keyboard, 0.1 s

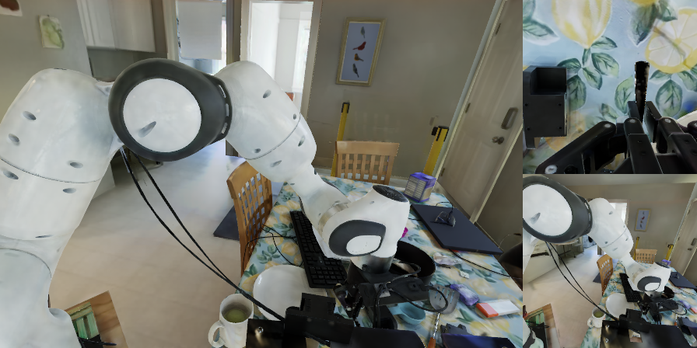R 264 570 443, -1 100 0, -98 -1 -19, 8. Camera 655, 2 41 91, 100 -6 0

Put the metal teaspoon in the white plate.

> a1 r1 s1 x8
